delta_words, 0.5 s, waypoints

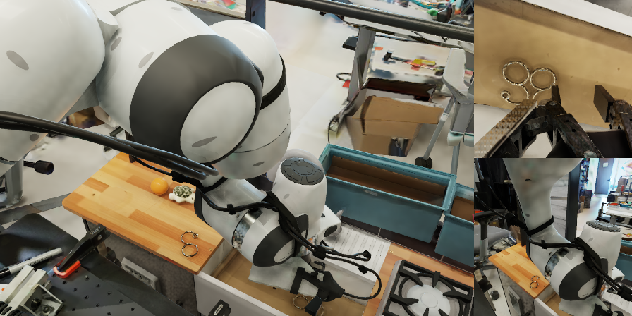R 103 803 536, 0 100 6, -97 -1 25, 42. Camera 882, 0 65 76, 100 0 0

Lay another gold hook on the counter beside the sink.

R right 8 down 14 near 2 tipnear 1 ccw 1 tipleft 1 close 1
